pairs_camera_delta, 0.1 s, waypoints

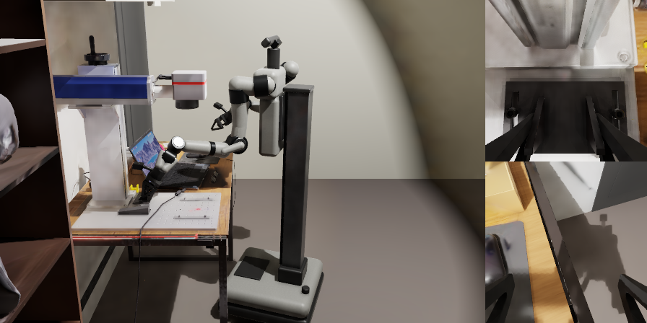R -154 -202 2579, -74 50 45, 33 -32 89, 89. L -423 136 1935, -57 78 27, 1 -32 95, 52. Base. Camera 838, 0 -94 -34

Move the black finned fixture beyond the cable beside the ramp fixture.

R: position x=+0 y=+0 z=+0 rotation rx=-0.1 ry=-0.2 rz=-0.5 | L: position x=+1 y=+1 z=-2 grip=-41 | base forward=+0 left=+0 turn_left=+0.0
